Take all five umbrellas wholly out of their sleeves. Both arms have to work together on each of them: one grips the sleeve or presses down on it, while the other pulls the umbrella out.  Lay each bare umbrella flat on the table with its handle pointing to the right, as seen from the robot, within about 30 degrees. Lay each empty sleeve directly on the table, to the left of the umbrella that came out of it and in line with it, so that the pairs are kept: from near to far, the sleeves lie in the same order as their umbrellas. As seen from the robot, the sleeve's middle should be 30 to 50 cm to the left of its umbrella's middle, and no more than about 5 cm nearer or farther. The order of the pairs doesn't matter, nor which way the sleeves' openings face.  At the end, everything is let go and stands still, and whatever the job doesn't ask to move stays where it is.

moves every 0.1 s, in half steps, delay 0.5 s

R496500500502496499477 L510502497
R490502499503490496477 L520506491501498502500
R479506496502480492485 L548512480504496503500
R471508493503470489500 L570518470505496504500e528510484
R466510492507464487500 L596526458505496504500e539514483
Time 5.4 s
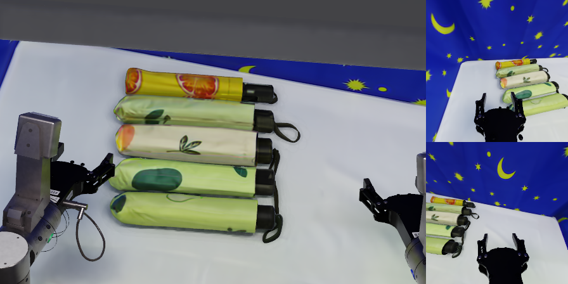C567 R566714324496560580600500505070e570703197 L451712336521558579597498476071e409700214

R465512490507462484500 L605528453506496506500
R470516487504468486500 L610532450505496504500
R477512492503474489500 L603532454505496504500
R485508494503482494500 L584528462502498503500
R491506496502490495500 L569524468501498502500
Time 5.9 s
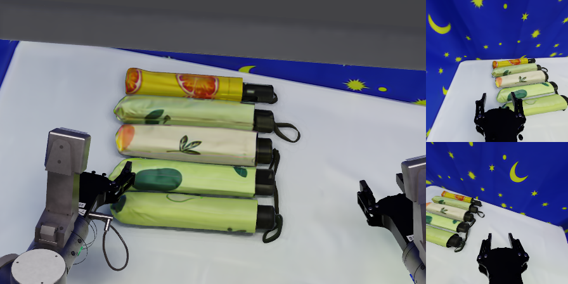C567 R560714324484556581597493524048e578700195 L461715332513555582598504481071e415702211

R496504497 L542516481
L531514485
L510506494
L505504497
hold
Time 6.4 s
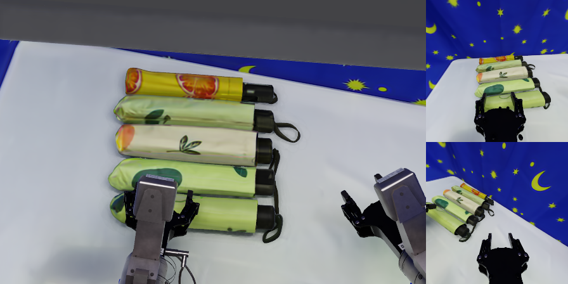C567 R554716322472555579589484543048e589696193 L483720323507551586599509486071e426705208

hold
R497498502501498502500e498500501
R485492510505492502500e497504506
R472482520512482500500e489508513
R458476523518474499500e483512519
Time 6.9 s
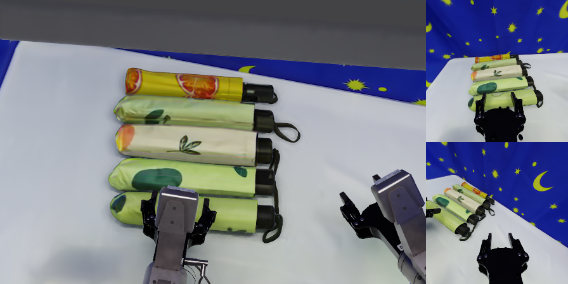C567 R554716322472556578589484543048e589695194 L486721321508551586599508486071e430705207

R449474524520468498500e479514523
R441480517519460494500e477516529
R438490507519454489500e476516534
R438504496516452484500e472516536
R442518486513450479500e472514536
R450530480510450476500e473512538
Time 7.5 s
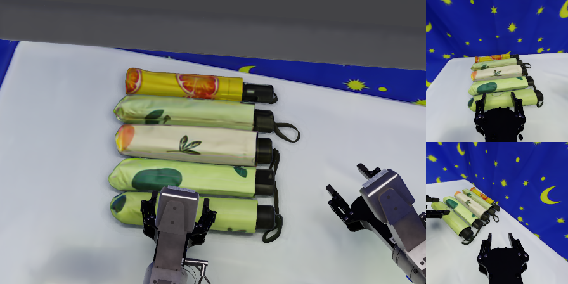C567 R545712326457548577579478558048e587697197 L486722321508551585599509486071e430705207

R462542473506454474500e474510535
R475546471504460475500e476508531
R485542474501466477500e481506527
R494534481499474482500e485504522
R495518491501484490500e490502515
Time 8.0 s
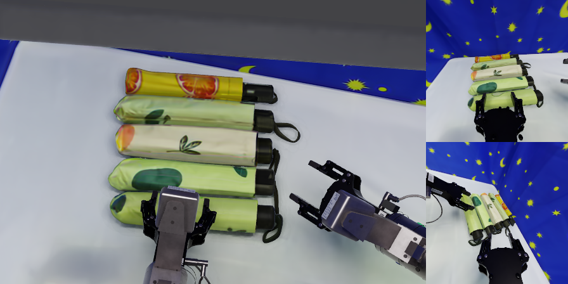C567 R530716323434548557540458581048e581700206 L486722321508551585599509486071e430705207

R496506497501494497500e494502506
hold
hold
hold
hold
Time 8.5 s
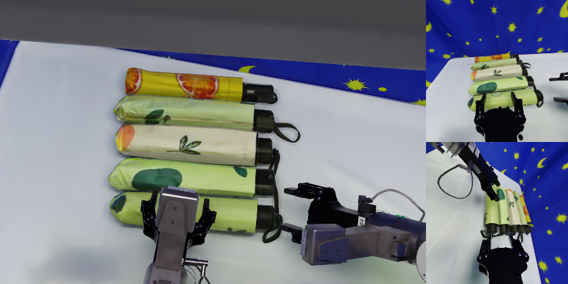C567 R527726317431561539508453588048e577702212 L486722321508551585599509486071e430705207

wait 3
R497512499
R493524499
R485544497497502499500e526492493
R477558497e531490494
R477554492495500496500
R471538493
R472518499
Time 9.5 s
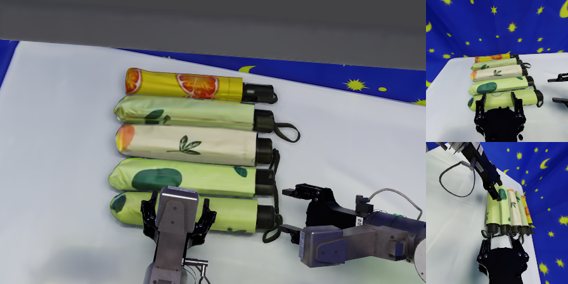C567 R526727317431561539508452587048e576702212 L486722321508551585599509486071e430705207

R478510498e515494506
R489504501e519492505
R499504498
hold
hold
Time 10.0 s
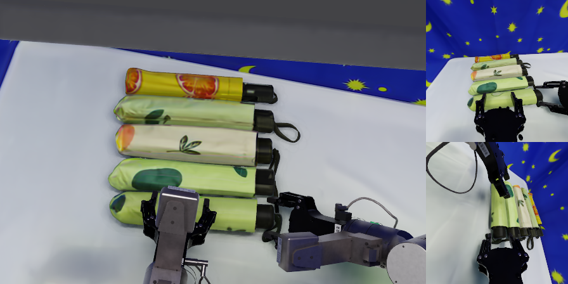C567 R520737317432562539508454588048e579701211 L486722321508551585599509486071e430705207

hold
R500502500500500500460
R500500500500500500460
R500500500500500500462
R500500500500500500463
R500500500500500500463
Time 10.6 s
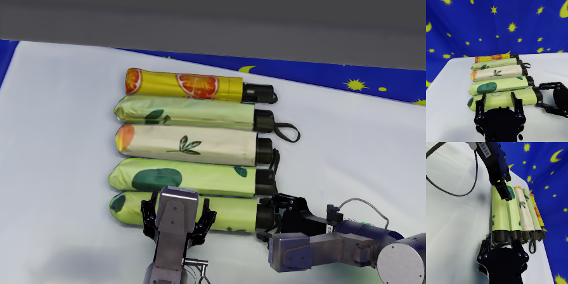C567 R519738317432562539508454588048e580701212 L486722321508551585599509486071e430705207

R493500499
R485500502
R463502503 L509504500501500502500
R445502503 L518508499
R437502503e485504518 L533514498
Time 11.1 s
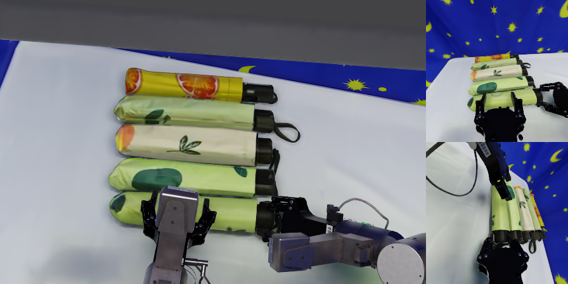C567 R519738317432562539508454588037e579701212 L486722321508551585599509486071e430705207

R440502503e487502518 L541516500
R457502501 L536514498e509504525
R472500499498500501490 L525508500e500502525
R486500499 L509500504
R493502499
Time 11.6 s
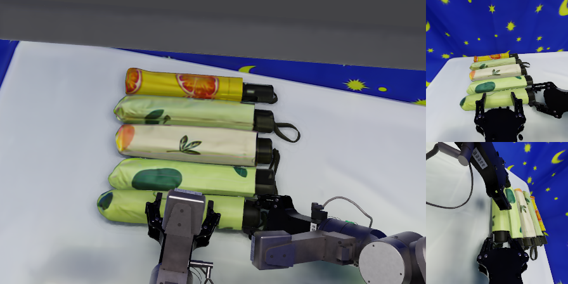C567 R510738318432562539509453588037e577702214 L489723321507551586599509486071e431705208

R495502498
R496500497
hold
hold
hold
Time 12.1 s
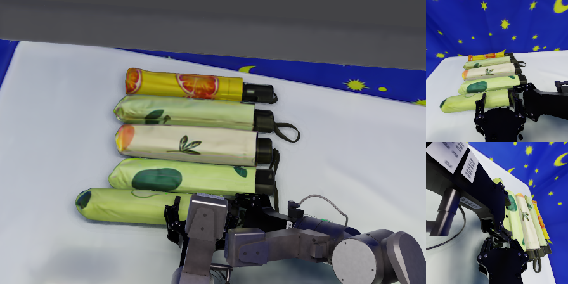C567 R505738318432562539509454588037e575702216 L495726320507551586599509486071e433706211

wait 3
L501508502
L502516503
L504520503
L503520501
L503516501e487500514
L502516499e486500517
L502512499
L501510497
L500510496
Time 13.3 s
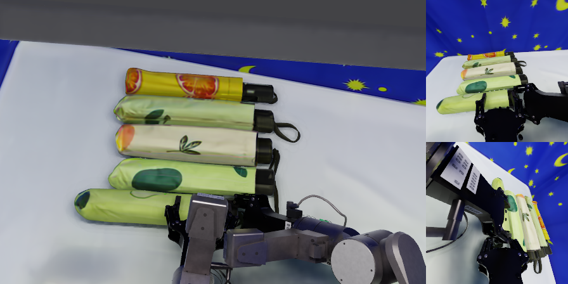C567 R504738318432562539509454588037e575702216 L495729321507551586599509486071e433706212

L500510496
L500510496
L500510496
L500510496
L500510496
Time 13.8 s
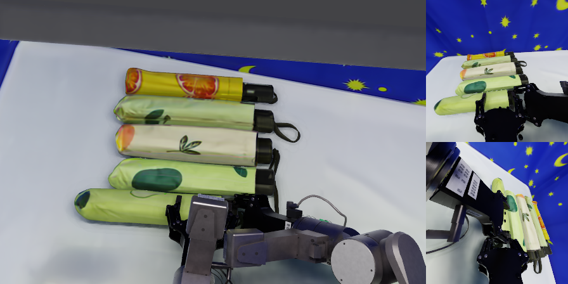C567 R504738318432562539509454588037e575702216 L495729322507550586599509487071e430706213

L500510496
L500510496
L500510496
L500510496
L500510496
L500510496
L500510496
R509502500 L485510497
R518502499 L470510499
R531502499 L439510502
R543502499 L421510503
R547500499 L400510505498498505500
R547502499 L394510506498498505500
R546502500 L388510508497498504500
R546500500503502496490e534486495 L387510506
R546500500e536486494 L388510505497496504500
R546500500 L396510503497498504500
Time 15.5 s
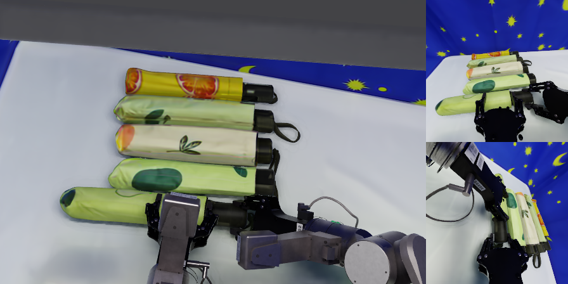C567 R510738317431561538509454589037e578701214 L483729323509550586598508485071e420703211

R545500498 L412510503
R545500495 L423510502
R549500484501508497490 L457500497
R553500475503514496490 L483490494
R548500467501518497490 L500474496
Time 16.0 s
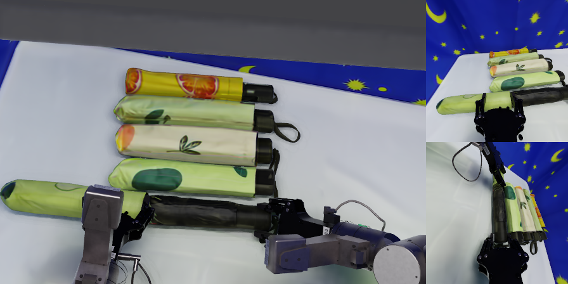C567 R519738316432562539508454588037e584699211 L458729325509550586599508485071e403696207

R543500462501518497490 L500460500
R532500471501512497490 L501460502
R523500480501508497490 L501466502
R514500492 L501480502
R509500500 L499488503
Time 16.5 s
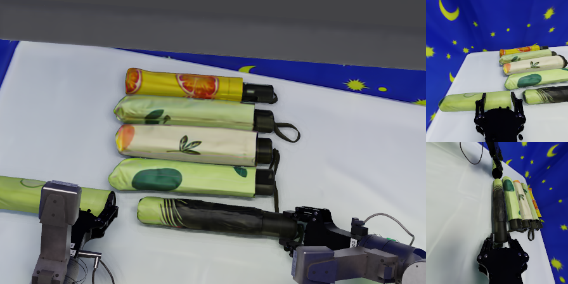C567 R530738311436562545515453587037e589697204 L449728325508552585598509485071e396691205

R506500503 L501492502
R506500503 L501494502
R506500503 L501494502
R506500503 L501494502
R506500503 L501494502
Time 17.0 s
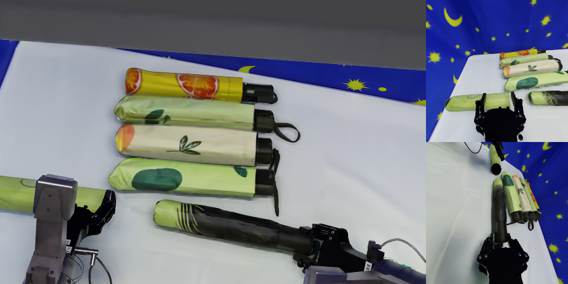C567 R534738307439563548520453586037e590695195 L449723325508552585598510485071e396691205

R506500503 L501496502
R504500503
hold
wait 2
R501498502500500500514 L513500502
R500498500500500500512 L524500503
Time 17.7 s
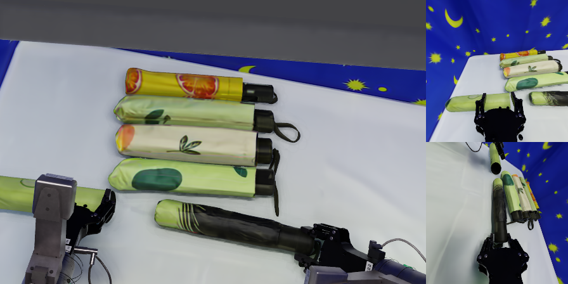C567 R534738307440563549519452586037e590695195 L449722325508551585598510485071e396691206

R496484497500500500511 L554504507498498501500
R487470493 L577506510
R476442497 L607504516499498498500
R469422501 L615504518
R470434537505488509500 L627504519
R477460565505480513500 L624504518499500498500
R490484560503486510500 L619506516499498498500
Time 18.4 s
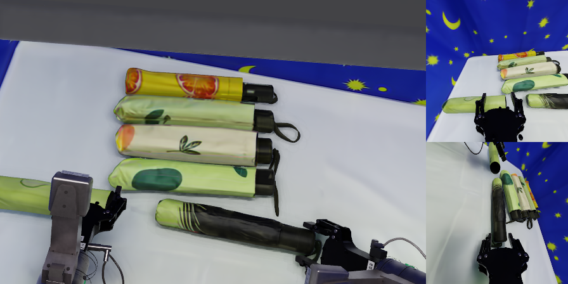C567 R534735307440563549520452586048e590695197 L457722327506551586599511487071e404696209

R492488543503490505500 L612506516
R491498517500494504500e515490526 L592504513
R494496506e520488512 L575504511499500498500
R498502497 L550504507
R496500497 L531504503e513496527
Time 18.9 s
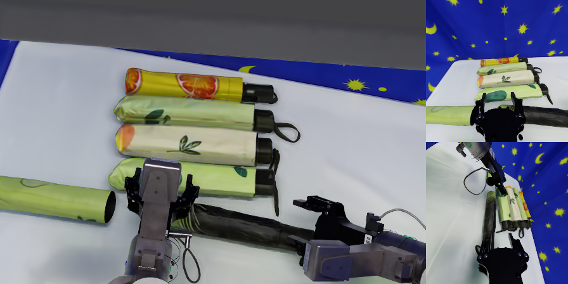C567 R530724316433559545515452586048e591696205 L485722331504551586599510490071e427705220

R495500498 L513504502e498498522
R495498498 L504502503
R496498497 L499504498
L499504498
L499504498
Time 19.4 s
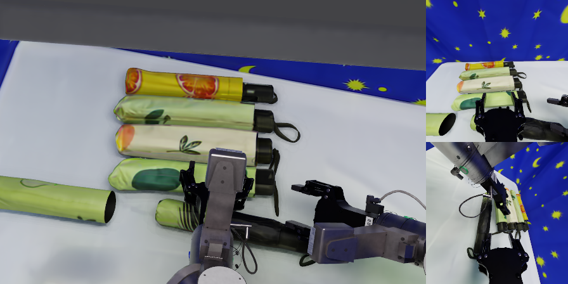C567 R529724318431558543514452587048e593695211 L502722334504552585599508490071e441706226

L499504498
hold
hold
R501500511e491504509
R506502536501496502500e469514531
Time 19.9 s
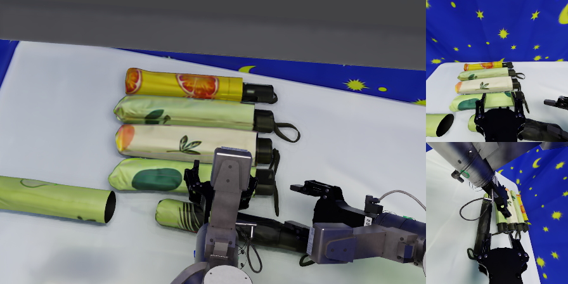C567 R529724318431558543514452587048e591695213 L502722334504551586599509490071e441705228

R506502561504492507500e442524557
R499502569505490509500e428522572
R486502558503488510500e430516571
R483498539500490509500e449506553
R491496521e475502525
R498496508
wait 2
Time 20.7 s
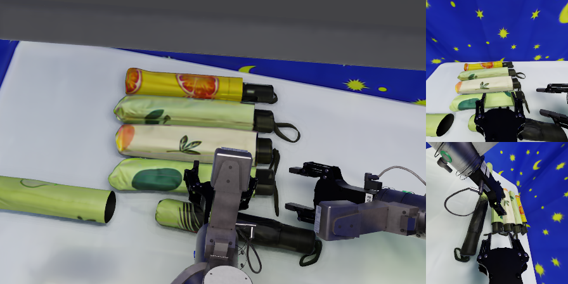C567 R528726328425555537508451587048e582698221 L502722334504552586599509490071e441705228

hold
R497512504501502497500 L509500500
R493524504 L521502500
R483542503500504496500e518496495 L537504500
R479558503499504494500e519494494 L547508502
R476554497499502494500 L532520500
R472538499 L513528502e495496519
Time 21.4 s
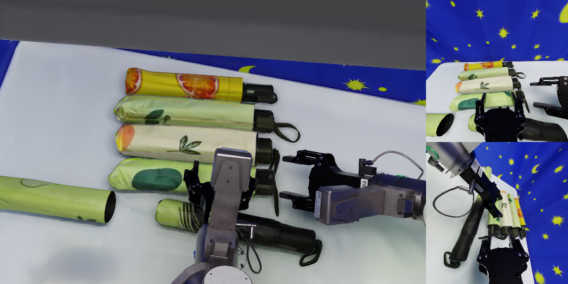C567 R527726331424553537508451587048e577699226 L502723334504552585599509490071e442705228

R472520499 L502524503e486498519
R478510498e506496506 L498512505
R488504500e512494505
hold
hold
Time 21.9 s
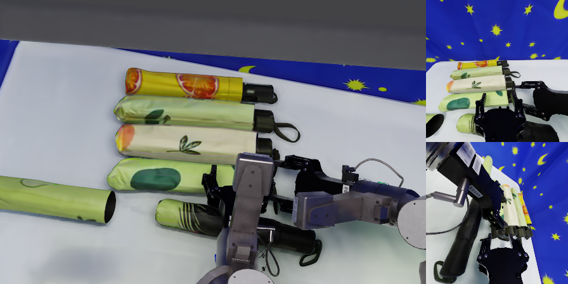C567 R522736332427556539509450586048e578699226 L509728333504552585599508490071e445705229

hold
hold
hold
hold
R512490500 L500486500
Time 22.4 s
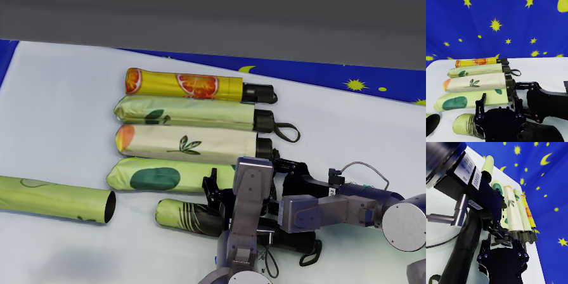C567 R519738332426556539508451587048e579699226 L509729334504552585599509490071e443705231

R521480500 L497472499
R531458499 L472458504
R534442499 L451454507
R528452501e540480503 L450468505
R517468502e541480504 L466480501
R508490498 L484492500
R502496499 L493496499
hold
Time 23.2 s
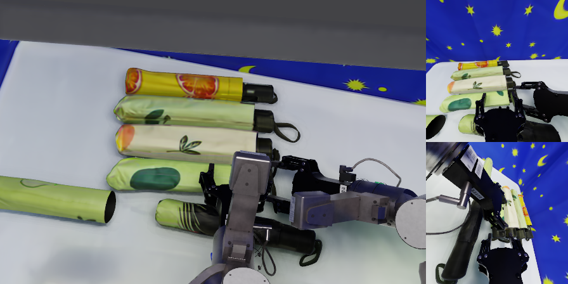C567 R524731331426556538509451587048e582697226 L505723334505552585599509489071e442705231

hold
hold
R496510500 L508502498
R493522499 L518504499
R483542498500496500500 L537514497499498498500
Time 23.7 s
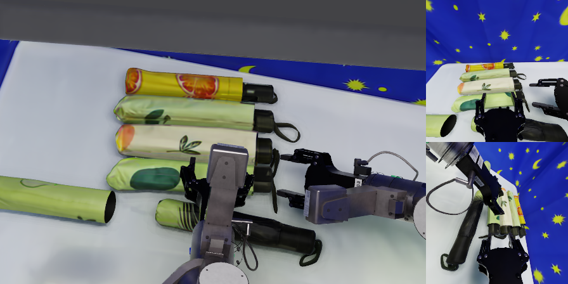C567 R527727331427556539509451587048e586695226 L501720334504552586599509490071e439705230

R478554498e493500508 L551520497
R472544499e491500509 L537532496
R470530500 L515536498
R474514503 L503530501
R479506500 L500520500
R489502501 L500510500e491498512
R496502500 L502504499e492498511
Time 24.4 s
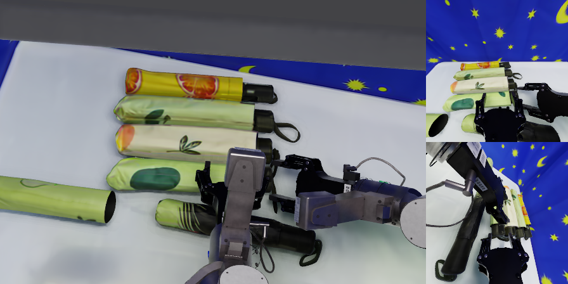C567 R523736331426556538508451587048e585696227 L508724334504552585599508491071e443705231

L501498502
L500500500
hold
hold
hold
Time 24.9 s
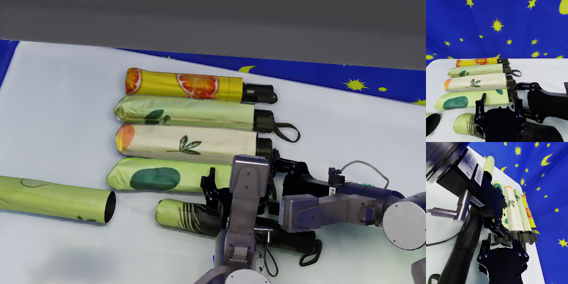C567 R519738332426556538507451587048e583696228 L508729334504552585599508491071e443705232

hold
R498498501500498500460 L500506500
R498498501500500500460 L500514500
R506500499500500500460 L485512502
R511500499501500502460 L471512502
R518500499501500502460 L444510502
R523502501 L426510502
R525502500 L406510504
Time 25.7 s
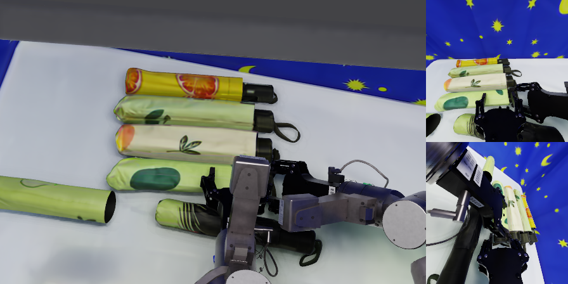C567 R519738332426556538507451587040e583696228 L508729334504551586599508491071e441704232

R525500500 L400510505
R524500498498498501490 L388512505
R524500498 L387510506
R525500500501500502490 L384510505
R523500501501500502490 L386510504
